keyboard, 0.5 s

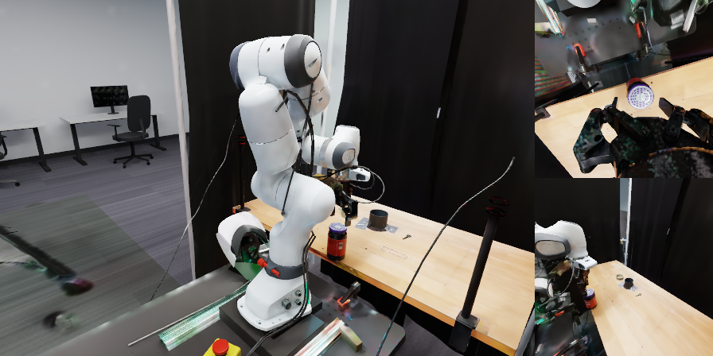R 262 535 1032, 0 100 -2, -43 2 90, 88. Camera 696, 0 34 94, 100 0 0

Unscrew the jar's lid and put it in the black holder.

-
